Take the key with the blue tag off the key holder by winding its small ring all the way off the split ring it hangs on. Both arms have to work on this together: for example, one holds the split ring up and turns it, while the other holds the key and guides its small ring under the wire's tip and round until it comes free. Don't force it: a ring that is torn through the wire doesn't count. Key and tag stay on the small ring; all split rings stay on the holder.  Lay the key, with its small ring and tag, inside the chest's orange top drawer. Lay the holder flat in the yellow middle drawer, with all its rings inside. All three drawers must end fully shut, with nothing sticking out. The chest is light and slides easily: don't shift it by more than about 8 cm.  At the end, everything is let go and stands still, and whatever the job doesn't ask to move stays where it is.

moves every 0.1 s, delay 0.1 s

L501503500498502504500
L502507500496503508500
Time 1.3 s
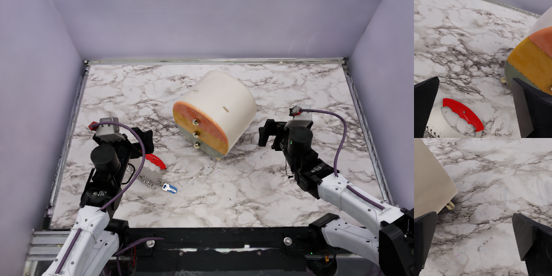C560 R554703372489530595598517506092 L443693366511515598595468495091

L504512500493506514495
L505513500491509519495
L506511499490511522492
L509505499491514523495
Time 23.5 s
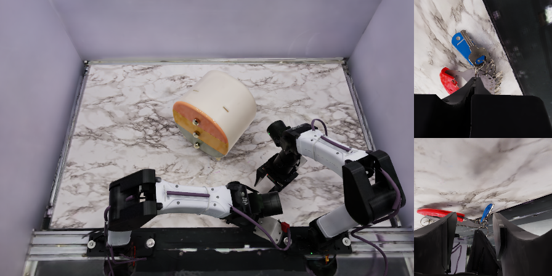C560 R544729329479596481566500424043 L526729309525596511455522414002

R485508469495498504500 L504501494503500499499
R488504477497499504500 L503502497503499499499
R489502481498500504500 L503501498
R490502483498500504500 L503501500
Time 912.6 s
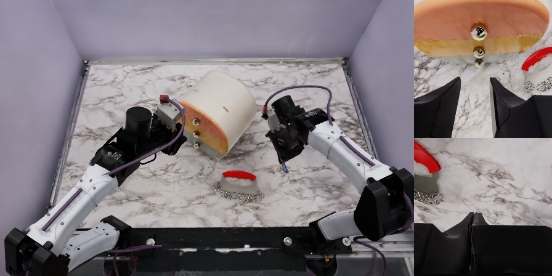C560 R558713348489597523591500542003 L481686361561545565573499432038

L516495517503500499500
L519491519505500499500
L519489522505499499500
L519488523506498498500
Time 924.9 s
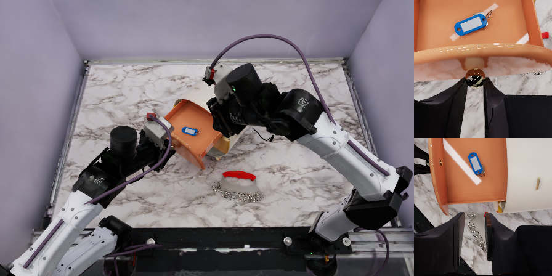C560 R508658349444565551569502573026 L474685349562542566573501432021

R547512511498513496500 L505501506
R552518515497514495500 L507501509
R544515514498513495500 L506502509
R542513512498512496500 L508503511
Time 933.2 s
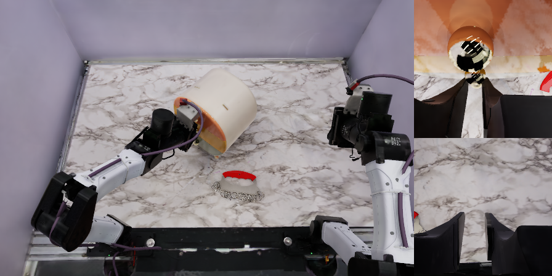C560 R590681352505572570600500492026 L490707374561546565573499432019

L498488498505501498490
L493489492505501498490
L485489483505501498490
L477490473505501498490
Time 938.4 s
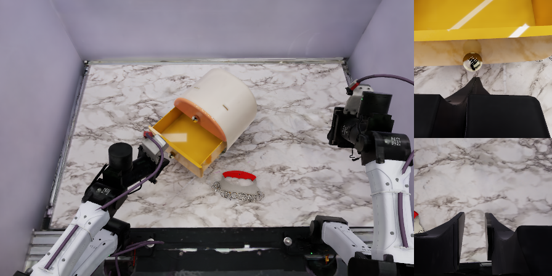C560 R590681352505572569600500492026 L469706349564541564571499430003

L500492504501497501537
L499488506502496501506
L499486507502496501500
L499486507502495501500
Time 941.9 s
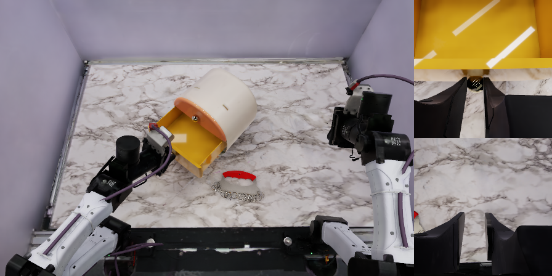C560 R590681352505572569600500492026 L472702353561542568574501433022

L494502493
L495503494
L495503494
L496504495500501500523
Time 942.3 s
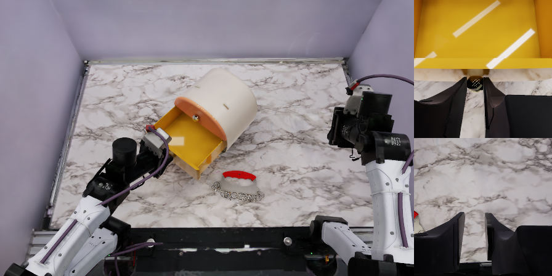C560 R590681352505572569600500492026 L470702351560542568575501433022

L497504496500501500523
L499506497500502500518
L500508496
L500509496
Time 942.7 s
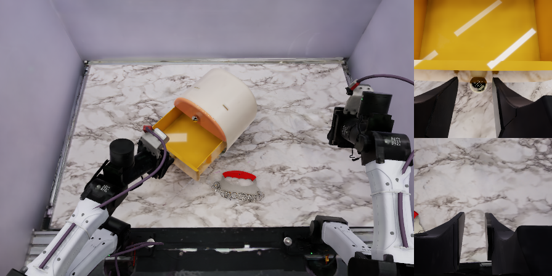C560 R590681352505572569600500492026 L469700351560540569575501434044

L501509496
L501509496
L501508496
L500505497
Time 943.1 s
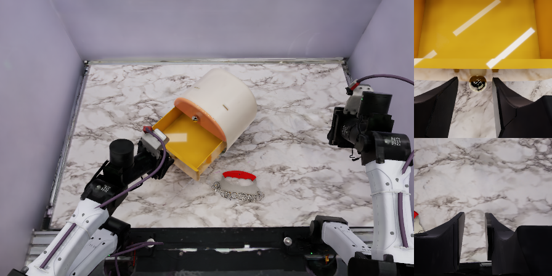C560 R590681352505572569600500492026 L469701351561541568575501433044

L500502499
hold
hold
hold
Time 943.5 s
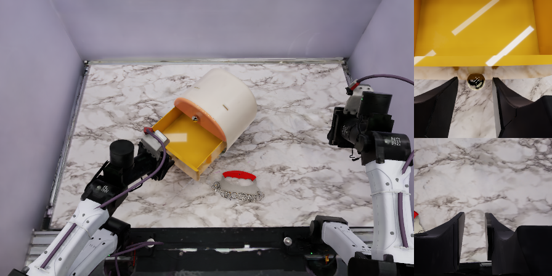C560 R590681352505572569600500492026 L469702350561541567574501432044

L493497491
L487493482499500501500
L496477477495505505500
L510464475489511510500
L524453478485516514500
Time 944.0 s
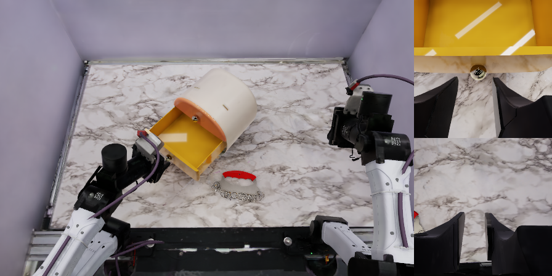C560 R590681352505572569600500492026 L467696347562539568573503432044

L529456478483517517500
L527472477483515520500
L524482476484514522500
L526498478486512523500
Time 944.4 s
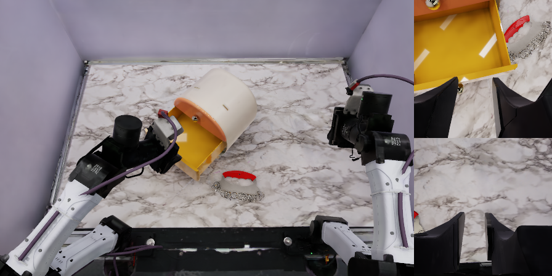C560 R590681352505572569600500492026 L480679343569553549557503418044

L527511481488511524500
L517515485492507519500
L516518488494506518500
L518517491497506516500
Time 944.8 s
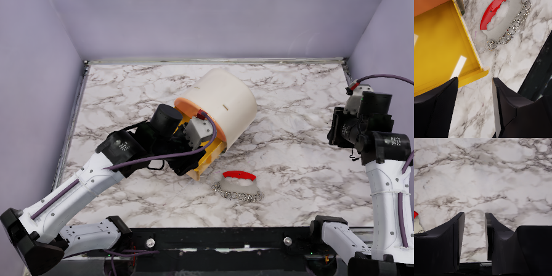C560 R590681352505572569600500492026 L492682338563571532543502410044

L523515493498506515500
L530517495498509516500
L530517501499509518500
L525511504501508515500
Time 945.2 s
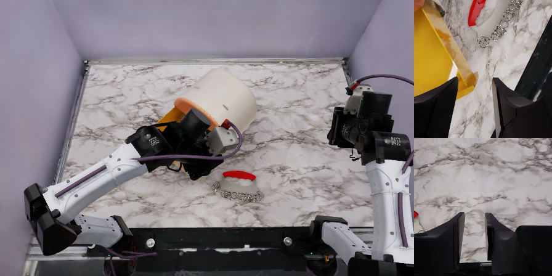C560 R590681352505572569600500492026 L502688336555580523534504406044

L524513507501509516500
L522515508501510517500
L521512509501509515500
L521519510500511516500
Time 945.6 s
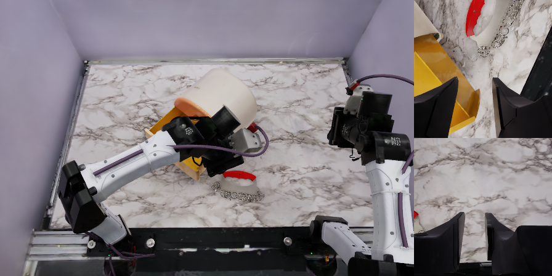C560 R590681352505572569600500492026 L513694339547587518524507403044

L518523509499512517500
L518521510499512516500
L518526509498512517500
L515530506498513517500
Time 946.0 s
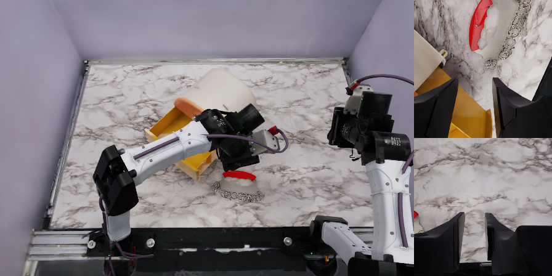C560 R590681352505572569600500492026 L523702344538592512512508401044

L513529505498513516500
L509530502498512516500
L506527500497511515500
L503523499498510513500
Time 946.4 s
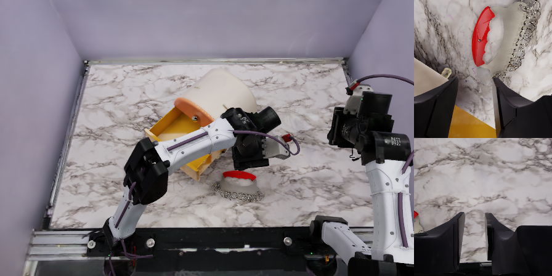C560 R590681352505572569600500492026 L530712348528596506500506400044

L500519498498509512500
L498514496498508511500
L497510495499506510500
L496508494499505509500
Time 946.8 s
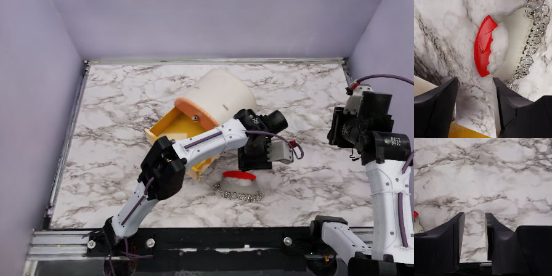C560 R590681352505572569600500492026 L534720349522597502493504400044

L494508493499505509500
L495507494499504508500
L495507494499504508500
L495508494499504508500
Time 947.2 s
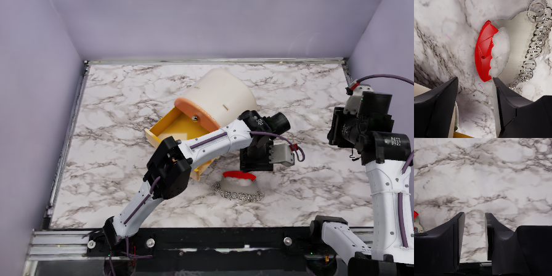C560 R590681352505572569600500492026 L535723350520598501489503401044

L494506493499503508500
L493503493499503507500
L492500493499502507500
L492498493499502506500
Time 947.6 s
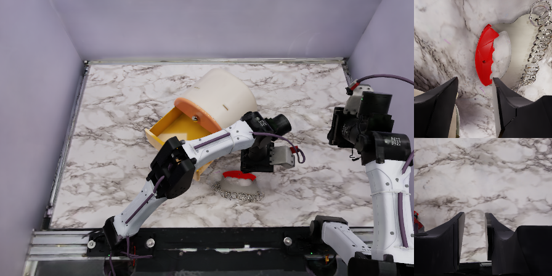C560 R590681352505572569600500492026 L536725350518598500487502401044

L493498493499501506500
L492499492499501506500
L492500493499501506500
L493500494500501505500
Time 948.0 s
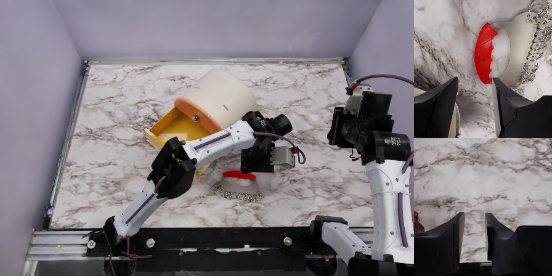C560 R590681352505572569600500492026 L535725349516599499486502401044

L495500497500500503500
L497500500
hold
hold
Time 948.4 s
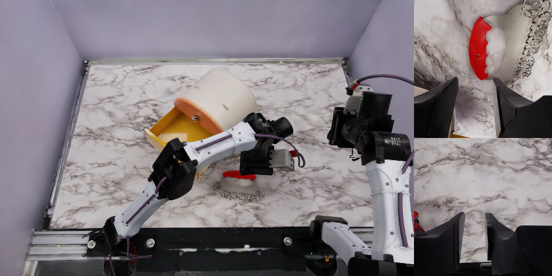C560 R590681352505572569600500492026 L534725348513599499485501401044

hold
L501506501
L501513501
L500519500500499500505
L501522500500499499505
L502520501
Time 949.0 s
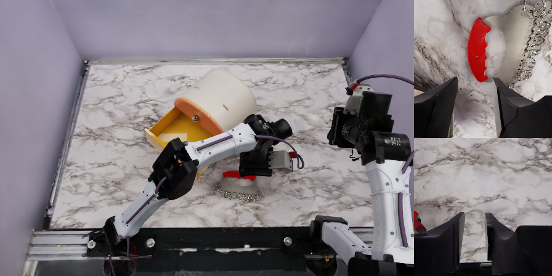C560 R590681352505572569600500492026 L533727347511599499485500401046

L504516502
L505513502500498497500
L505511502500498497500
L504512501
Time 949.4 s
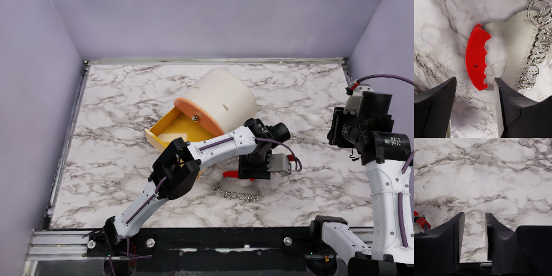C560 R590681352505572569600500492026 L533731348512599499485500401048

L502515500
L501514499
L501512500
L501509500
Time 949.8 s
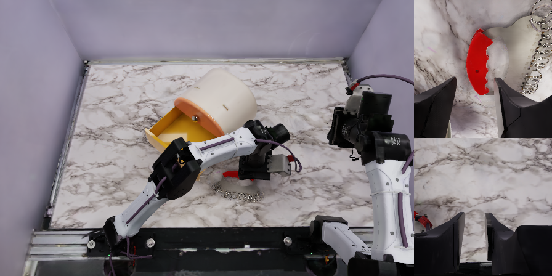C560 R590681352505572569600500492026 L534733348512599499485501401048

L501508500
L501508499
L500508499
L500506498
